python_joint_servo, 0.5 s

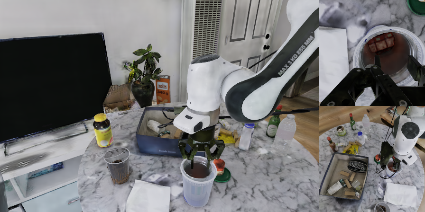R joints -15 26 36 -125 -27 143 -91, 509 204 146, -2 -1 -100, -76 -65 3, 46. Camera 262 617 595, 64 -62 -45, -70 -71 -2
arm.servo_j([-0.260, 0.455, 0.629, -2.176, -0.465, 2.497, -1.582])
arm.gripper.move(0.046)

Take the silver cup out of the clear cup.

arm.servo_j([-0.231, 0.487, 0.599, -2.169, -0.500, 2.543, -1.536])
arm.gripper.move(0.061)
